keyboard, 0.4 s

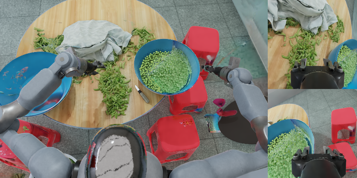R 458 1047 668, -23 72 65, 95 30 0, 45. L -162 997 608, 39 84 39, 78 -52 34, 56. Camera 1206, 2 90 44, 100 -2 0

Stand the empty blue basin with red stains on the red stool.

R> d7 r5 w1 i1 l1 L> a52 r10 s22 k3 q6 l4
